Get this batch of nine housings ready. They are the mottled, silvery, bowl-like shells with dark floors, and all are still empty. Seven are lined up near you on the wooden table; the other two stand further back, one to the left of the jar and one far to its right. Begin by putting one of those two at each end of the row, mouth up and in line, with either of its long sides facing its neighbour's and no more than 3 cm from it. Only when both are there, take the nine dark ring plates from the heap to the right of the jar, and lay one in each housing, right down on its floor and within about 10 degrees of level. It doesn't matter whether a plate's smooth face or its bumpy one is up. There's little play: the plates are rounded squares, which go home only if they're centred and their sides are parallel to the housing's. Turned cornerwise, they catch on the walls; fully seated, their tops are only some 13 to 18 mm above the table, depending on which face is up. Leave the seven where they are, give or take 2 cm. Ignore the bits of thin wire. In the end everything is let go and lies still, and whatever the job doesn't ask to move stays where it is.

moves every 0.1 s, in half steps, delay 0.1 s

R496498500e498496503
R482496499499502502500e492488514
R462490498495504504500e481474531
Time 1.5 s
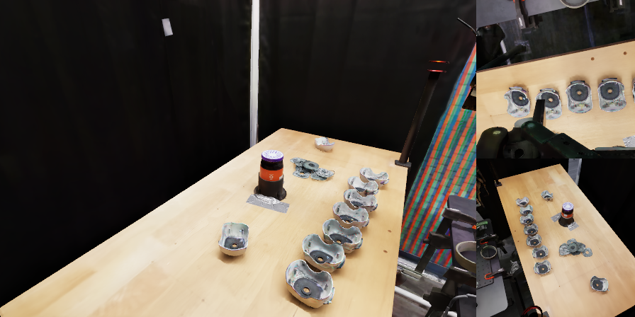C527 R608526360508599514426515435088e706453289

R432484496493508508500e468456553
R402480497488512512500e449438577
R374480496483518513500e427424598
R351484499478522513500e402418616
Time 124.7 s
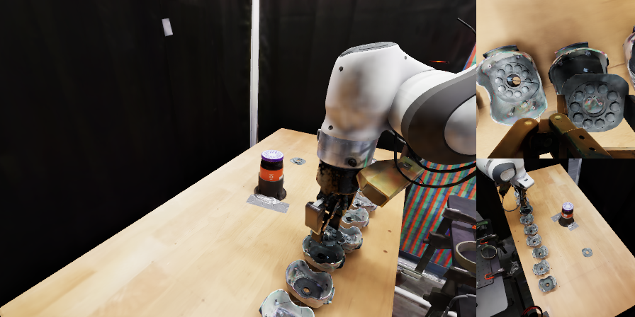C527 R544589341500600498423499436055e629445330

R428538419504456498490
R446542446504468498490
R462546466504478498490
R479544488504486498490
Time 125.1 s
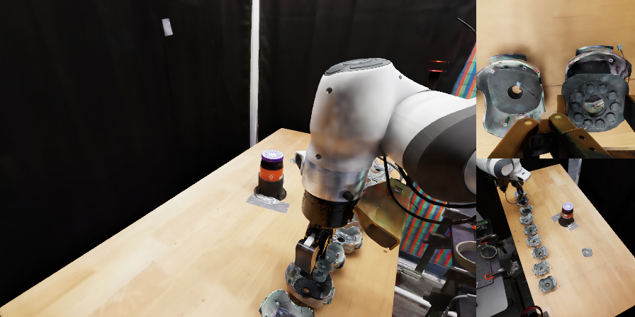C527 R535594327499600498437498422055e622450327

R488540497505492499490
R493530503505494499490
R497524505505496499490
R497516505504496500490
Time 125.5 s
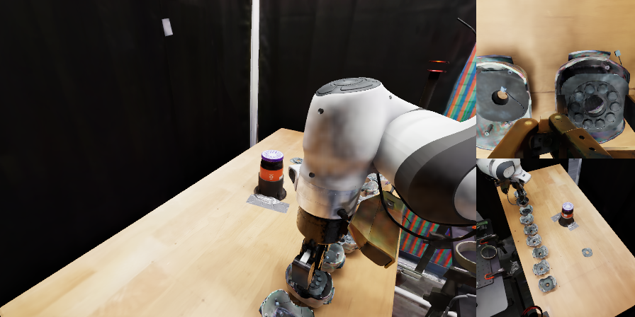C527 R534599325500600498440499420055e618453326

R497512505
R497510505
R499508506
R499506506
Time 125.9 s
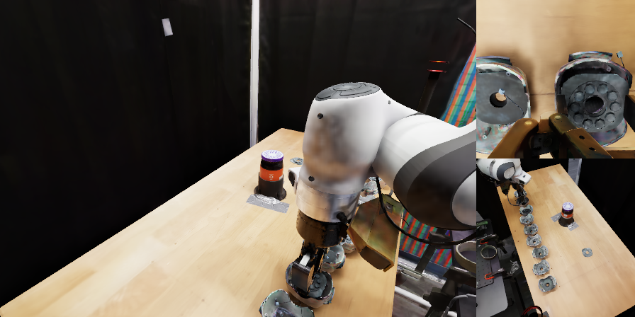C527 R533600325500600498440499420055e617453326

R499506506
R499506506
R499506506
R500504504
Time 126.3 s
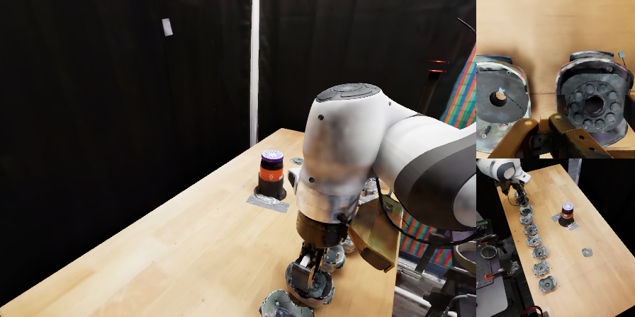C527 R533600325500600499441499419055e617454326

R498502503
hold
hold
hold
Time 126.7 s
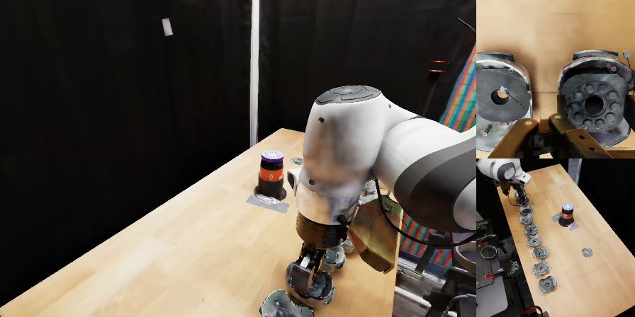C527 R533601326500600500442500418055e616454326

hold
hold
hold
hold
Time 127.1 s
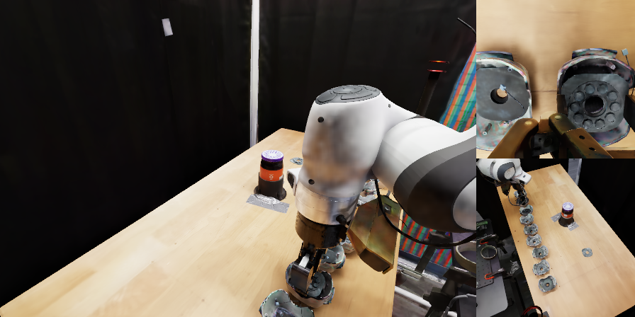C527 R533601326500600500441500419055e616454326

R503500499500500500514
R503498499500500500513
R503498499500500500513
R503498499500500500506
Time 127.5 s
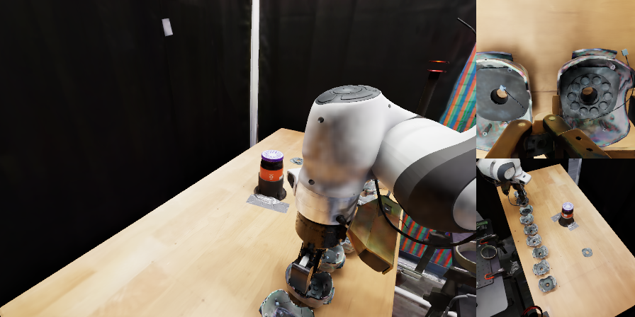C527 R533601326500600500441500419065e616454326

R502480501
R502462501
R516440531501496498500
R534424560501494498500
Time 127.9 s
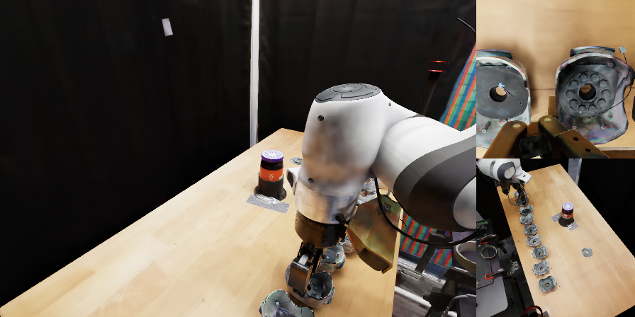C527 R532600326499600500441500419068e617453326

R560434609499490497500
R583454644499488497500
R603474665498486496500
R609486667497486498500
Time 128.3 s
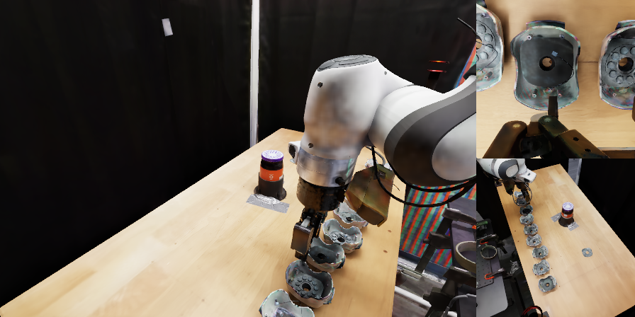C527 R535593338499600501443501418068e622449329

R606490660496484500500
R599490653495484501500
R592488649496484502500
R589488647495484504500
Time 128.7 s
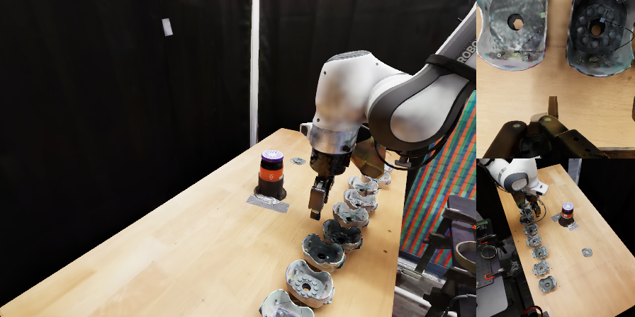C527 R551593370502600502449503414068e629447338

R579490651495486504500
R571490653495486504500
R553492660497486505500
R532494667497484505500
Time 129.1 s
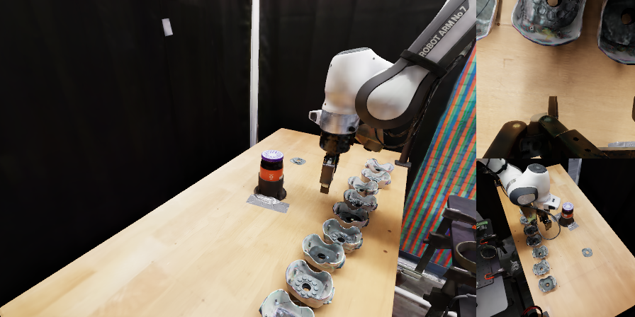C527 R564592395502600502454502411068e632447345

R509500671496484502500
R492508675495484501500
R476512679493484500500
R467516681493484500500
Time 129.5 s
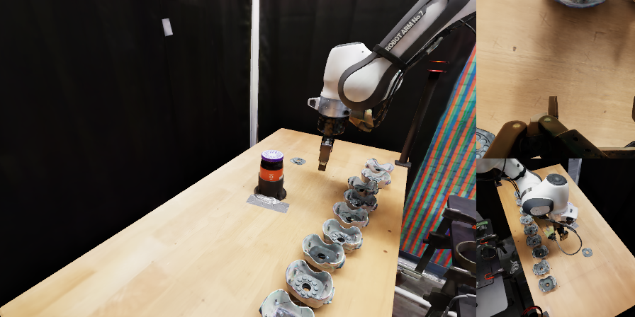C527 R568590421500600503459503409068e631451354

R463516674493486500500
R462518664493486500500
R462516636492488502500
R463516615492490502500
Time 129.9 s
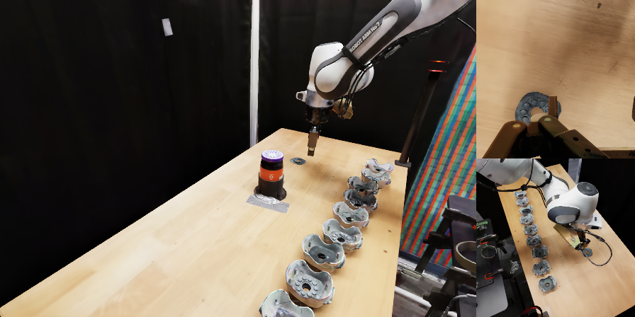C527 R566590447502600503464504407068e626461366

R468512584492492505500
R471510560492492505500
R478508533492494505500
R482504515492494505500
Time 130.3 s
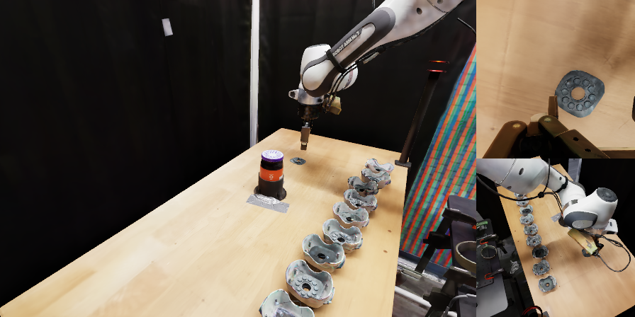C527 R563592461503600503467504406068e623469373

R485502502491496506500
R488500497491496506500
R490498497491496506500
R491498495491496506500
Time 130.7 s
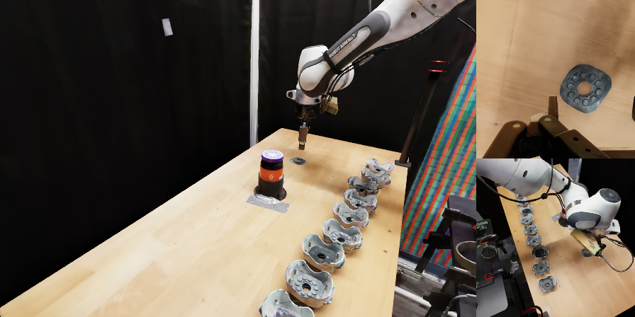C527 R562592462503600503468504405068e622471375

R495498497494498506500
hold
hold
hold
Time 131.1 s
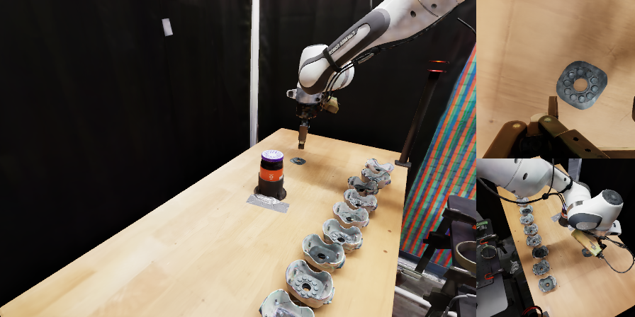C527 R561592462500600500469500405068e623472375

hold
hold
hold
hold
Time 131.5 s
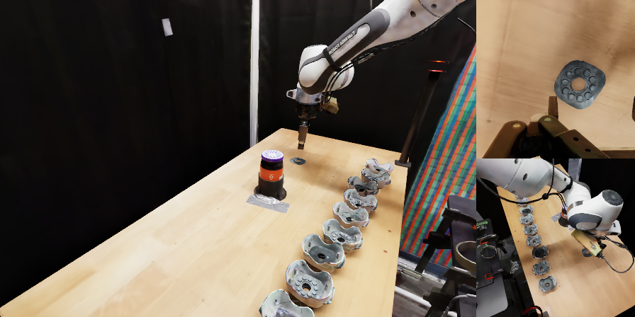C527 R561592462500600500469500405068e623472376

hold
R499512502501466498500
R498524503501430498500
R497538505501400498500
R498544511503386499500
R500548516503378499500
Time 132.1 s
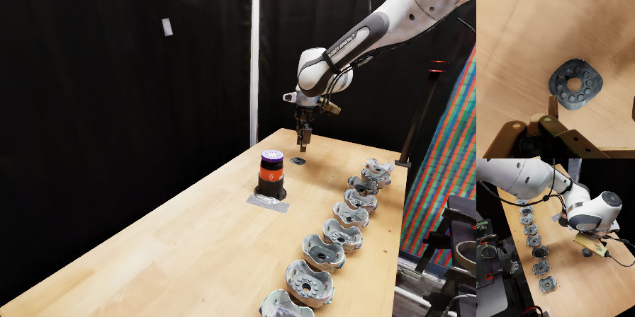C527 R561595460500600498503498400068e624473377

R496548519504374500500
R493548519505402503500
R491548518505432503500
R492542516506462501500
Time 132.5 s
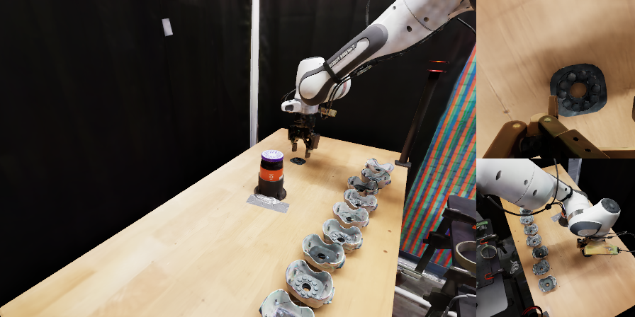C527 R561602461501600497556497417068e626477382

R492536514506478501500
R491526511506488501500
R493520512506494501500
R494514513506496501500
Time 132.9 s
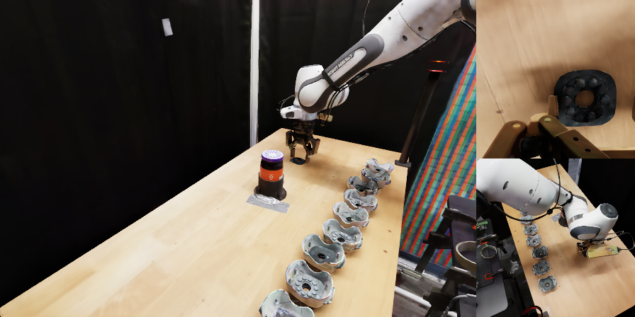C527 R561607461501600497565498424068e625481384

R495510511506496501500
R495506511506496501500
R495504511506496501500
R495502511506496501500
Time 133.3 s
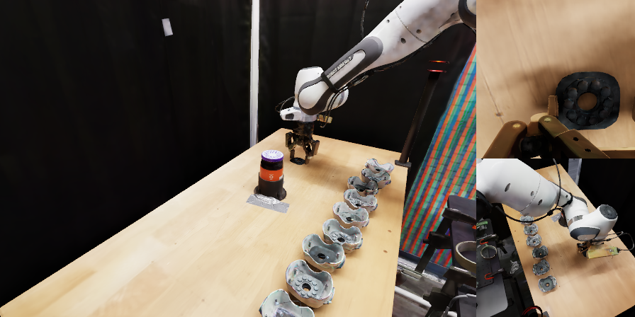C527 R561609461500600497565498424068e625482384

R495502511506496501500
R497502510504498500500
R498502508
R500502504
hold
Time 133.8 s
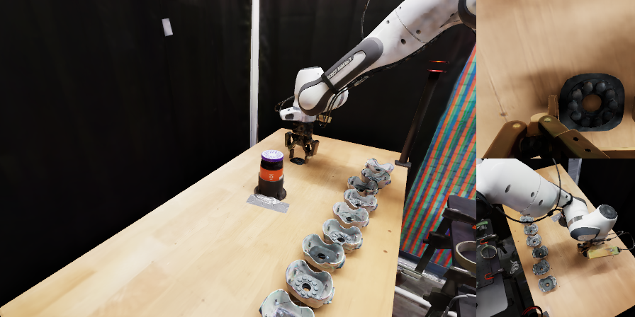C527 R560609463500600499566499425068e625482385

hold
hold
hold
R498500499500502500472
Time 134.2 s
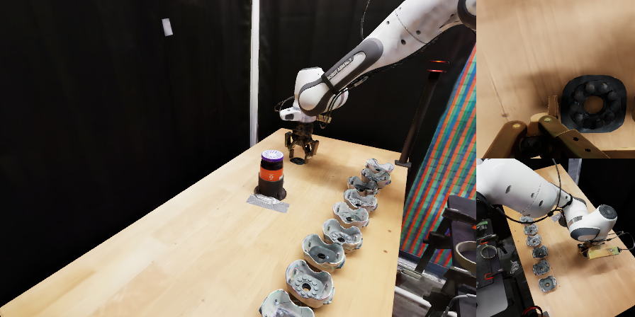C527 R560609463500600499566500425068e625482385

R500500500500502500472
R500502500501500498474
R500502500501500498484
R501484498500502500485
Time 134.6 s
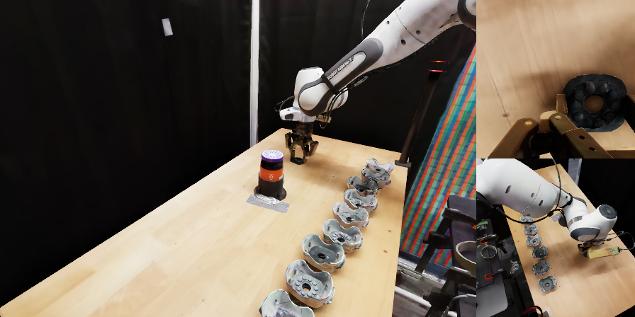C527 R560609463500600500566500425055e625482385

R501468498500502500485
R500430493500510500485
R502396485500518500490
R513392428498528499490
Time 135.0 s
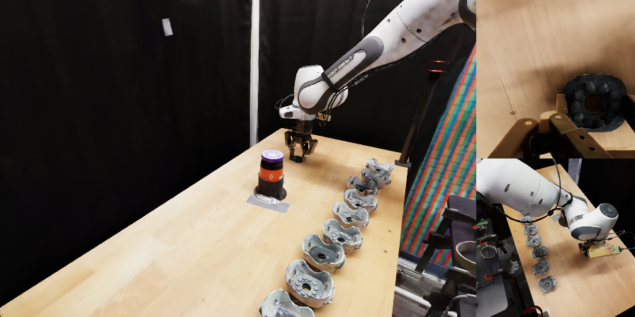C527 R559606464499600501564501423055e626480384

R522402371497534498490
R533432314495540497490
R539454285495542497490
R545466275497544498490
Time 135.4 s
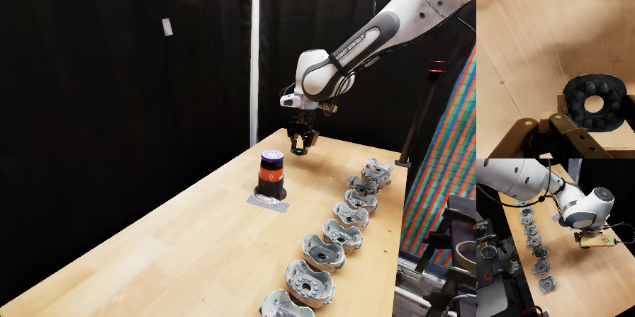C527 R557594452500600501550501413055e628469376

R553470277498544499490
R551468285500546500490
R545466291500546500490
R527466297499546502490
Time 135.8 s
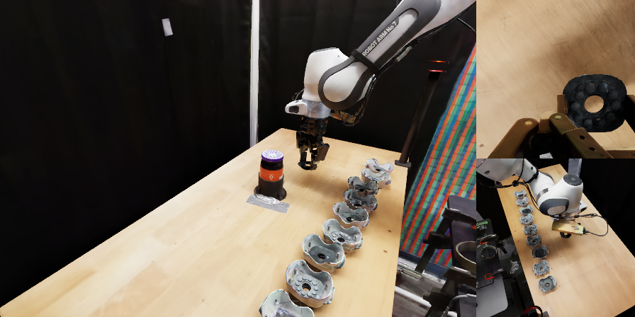C527 R558593421501600500531500405055e629456362

R513466300499546502490
R493468307501546503490
R480470313501546503490
R468472317499546502490
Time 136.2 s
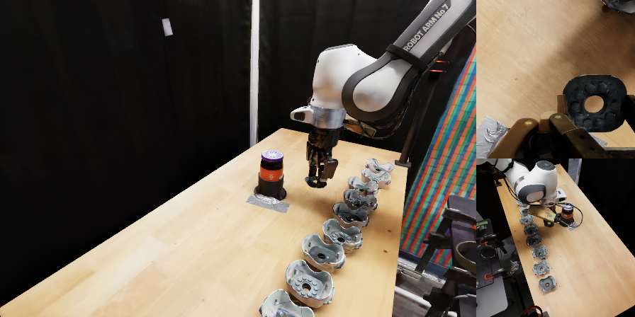C527 R555590392501600500509500400055e631448349

R461476322499546502490
R456482329500546500490
R452488333500546500490
R448496338500546500490
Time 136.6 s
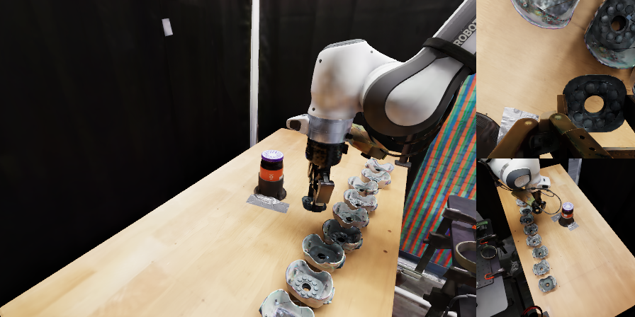C527 R545588364500600500486500401055e630446340

R441502343501546498490
R432514349501544498490
R424526351501544498490
R425536361500542496490
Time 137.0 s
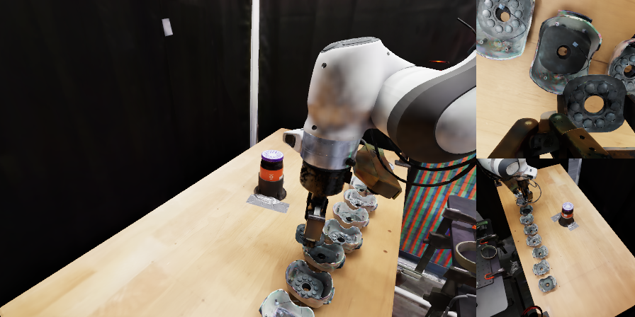C527 R535588338498600500464499407055e626448332

R424540370500540496490
R434538392501536494490
R443534412501532494490
R460534443502522492490
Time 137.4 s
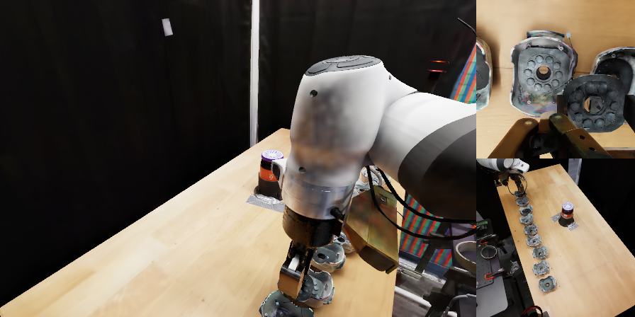C527 R524592316498600499447498415055e617453326

R475538468504516493490
R489536491504510493490
R501534503503506495490
R506526509503502495490
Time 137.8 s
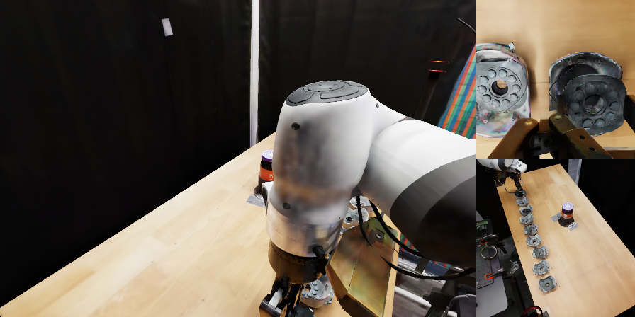C527 R519598308499600498440498420055e611459323

R508518510
R506510509
R506508509
R505504508
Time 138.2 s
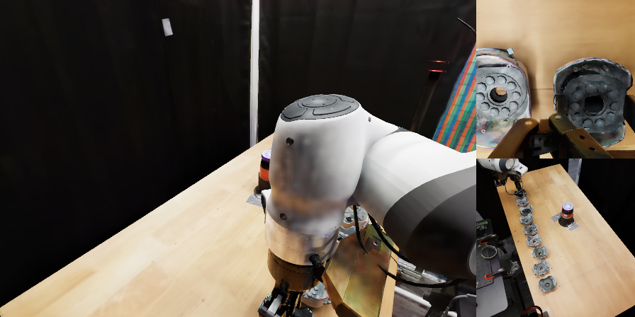C527 R520601308500600498440499420055e609460323

R504502509
R504502509
R504502509
R503502507
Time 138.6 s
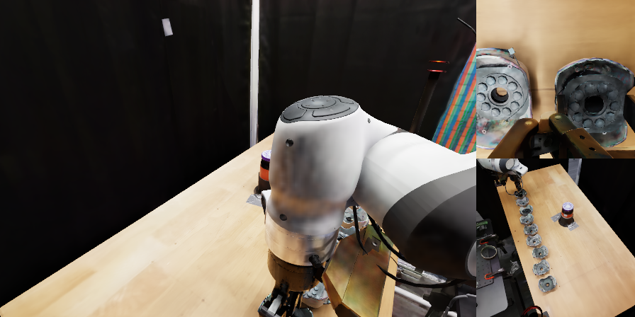C527 R520601309500600499440499420055e609460323

R503500502
R504500500
hold
hold
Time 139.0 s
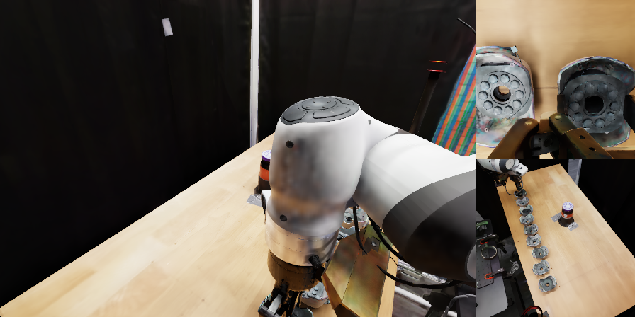C527 R520601309500600500440500420055e609460323

hold
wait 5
R504498500500500500514
R503498499500500500513
R502498501500500500513
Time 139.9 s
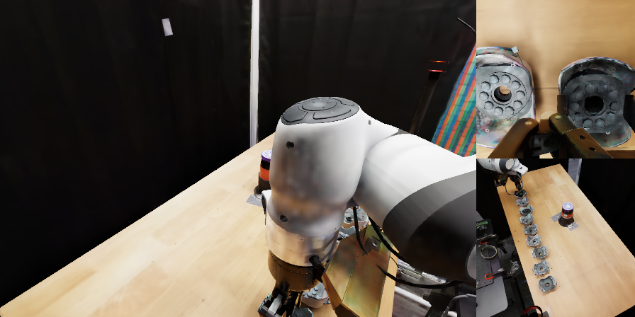C527 R520601309501600500440500420058e609460322

R502496501500500500506
R502482501
R500466500
R496434502500500500510
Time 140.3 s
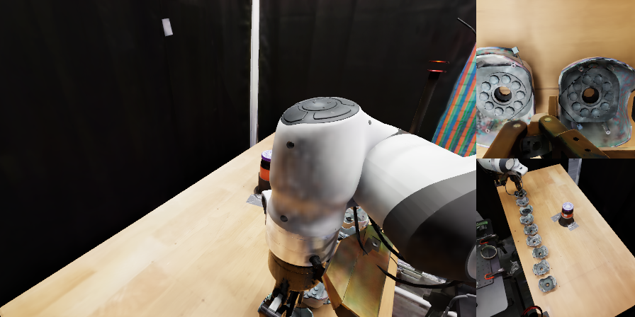C527 R520601309500600500440500420068e610460322

R494406506500502500510
R493396508501502498515
R493396508499502497507
R494418506498502499509
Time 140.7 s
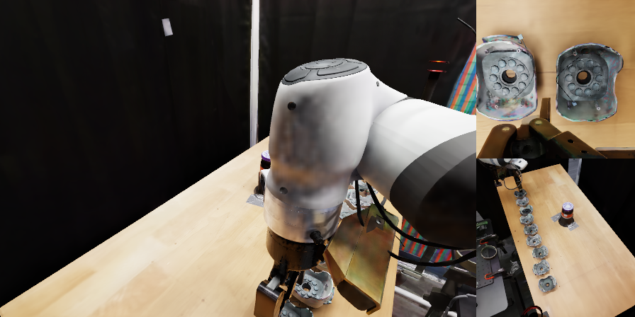C527 R519590310500600501439501420082e614456323

R495442504
R498468499
R499486497
R500494496
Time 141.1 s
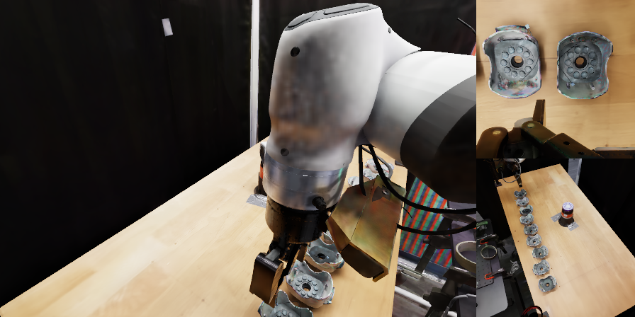C527 R518581311499600502439501421088e618452323

R500496496
R500496496
R500496496
R499496495
R498494496
R498496496
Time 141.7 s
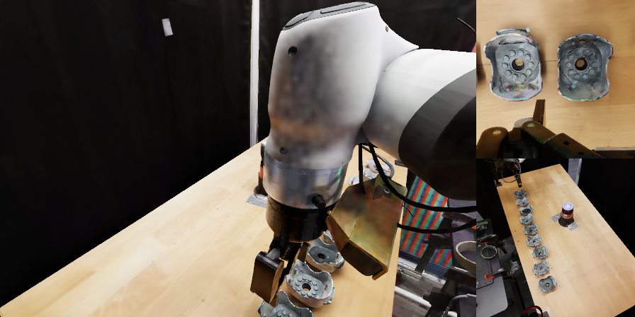C527 R518581311500600501438500422088e618452323

R497498498
hold
hold
hold
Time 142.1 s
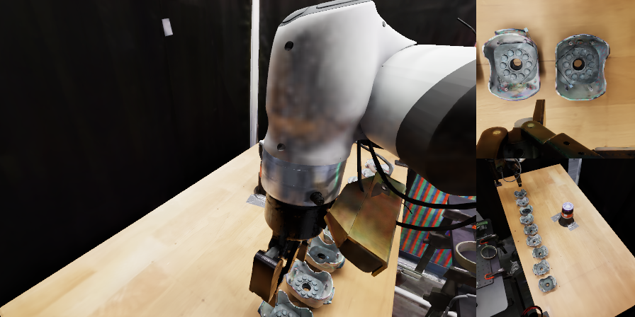C527 R518581311500600500439500421088e618452323

hold
hold
hold
hold
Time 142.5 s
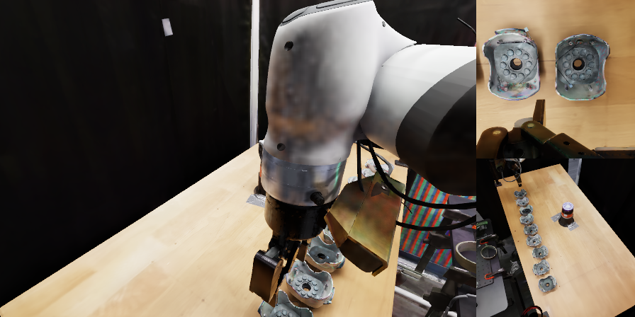C527 R518581311500600500439500421088e618452323

hold
hold
hold
hold
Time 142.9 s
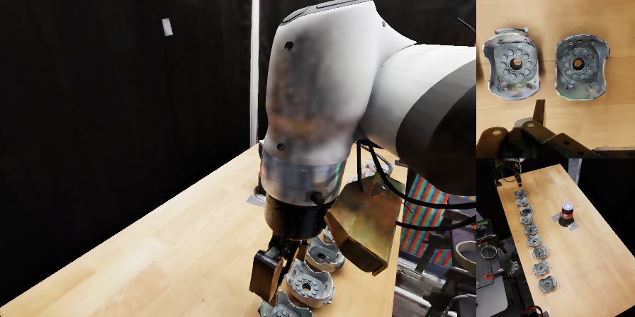C527 R518581311500600500439500421088e618452323

hold
hold
hold
hold
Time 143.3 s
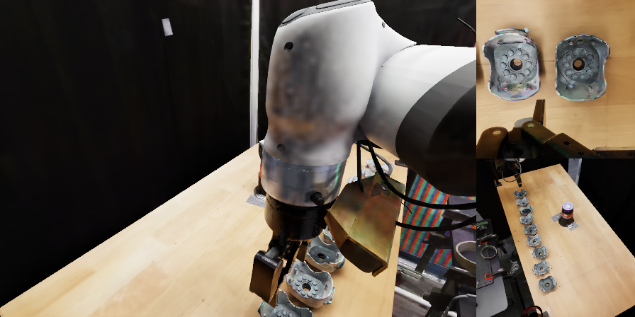C527 R518581311500600500439500421088e618452323

done
